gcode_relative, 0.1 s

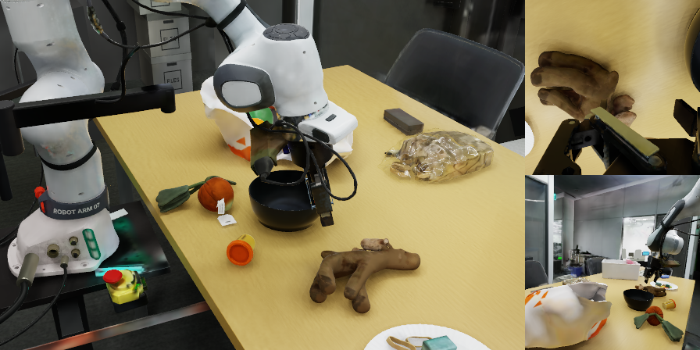R 404 -297 108, 23 -6 -97, 37 93 3, 77. Camera -56 -1102 695, 34 81 -49, 92 -38 0

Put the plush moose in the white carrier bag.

G91 G1 X-1.0 Y-5.3 Z-0.4 A-0.2 B-0.2 C-0.2 S73.5
